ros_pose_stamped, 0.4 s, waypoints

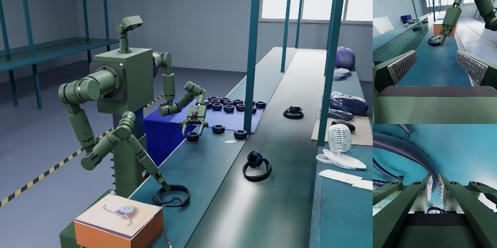R 359 -330 33, 37 36 -86, -66 75 3, 13. L 361 -3 162, 13 -92 -38, -99 -11 -7, 83. Camera 946 -1676 866, -32 88 -34, 94 34 0
right_pose: {position: {x: 0.3594, y: -0.3305, z: 0.0329}, orientation: {x: -0.337, y: 0.902, z: 0.106, w: 0.247}}
right_gripper: {position: 0.0127}
left_pose: {position: {x: 0.3610, y: -0.0031, z: 0.1623}, orientation: {x: 0.607, y: -0.567, z: 0.435, w: 0.348}}
left_gripper: {position: 0.0827}

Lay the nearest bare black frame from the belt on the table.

right_pose: {position: {x: 0.3579, y: -0.3310, z: 0.0263}, orientation: {x: -0.336, y: 0.903, z: 0.107, w: 0.246}}
right_gripper: {position: 0.0000}
left_pose: {position: {x: 0.3611, y: -0.0032, z: 0.1624}, orientation: {x: 0.607, y: -0.567, z: 0.434, w: 0.348}}
left_gripper: {position: 0.0852}
